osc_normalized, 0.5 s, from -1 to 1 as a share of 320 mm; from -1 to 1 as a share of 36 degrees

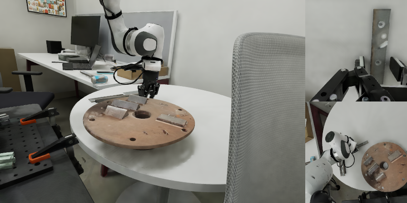R 595 122 13, -2 0 -100, 97 25 -2, 42. Camera 150 -499 298, 57 75 -34, 81 -58 9

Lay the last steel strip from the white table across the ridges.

[0.001, -0.001, 0.000, -0.001, 0.002, 0.004, 1.00]
